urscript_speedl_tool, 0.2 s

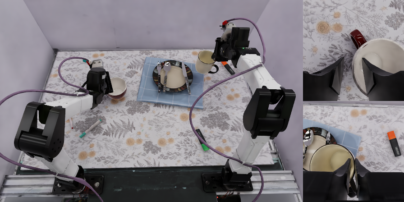R 309 649 647, -14 59 79, 99 7 12, 8. L -227 757 541, -10 58 81, 98 -7 17, 37. Camera 831, 1 86 52, 100 -1 0

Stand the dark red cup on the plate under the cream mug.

speedl(in_tool([0.000, 0.000, 0.000, 0.00, 0.00, 0.00]), a=5) # right
rq_move(255) # right
speedl(in_tool([-0.001, 0.000, 0.003, 0.00, 0.00, 0.00]), a=5) # left
rq_move(151) # left
